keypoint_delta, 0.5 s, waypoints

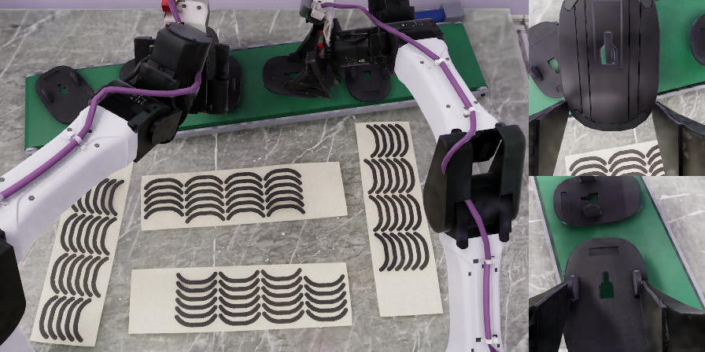R 73 770 533, -90 42 15, 17 2 99, 65. L -101 707 457, 5 62 78, 100 1 -8, 79. Camera 863, 2 92 39, 100 -2 0

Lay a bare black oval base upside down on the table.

R528446482484447554501466515 L500500500486499501514500499
